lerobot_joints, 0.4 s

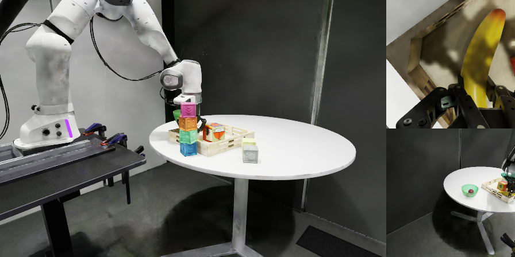R joints 0 39 -27 -123 46 153 68, 473 -275 27, 4 4 -100, 76 -64 1, 34. Camera -281 -1018 355, 69 67 -26, 70 -72 0
{"j1.pos": -0.4, "j2.pos": 38.9, "j3.pos": -26.8, "j4.pos": -122.9, "j5.pos": 45.5, "j6.pos": 152.6, "j7.pos": 67.6, "grip.pos": 39}

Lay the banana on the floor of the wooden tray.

{"j1.pos": -0.1, "j2.pos": 38.5, "j3.pos": -27.1, "j4.pos": -123.3, "j5.pos": 45.7, "j6.pos": 152.6, "j7.pos": 68.1, "grip.pos": 57}
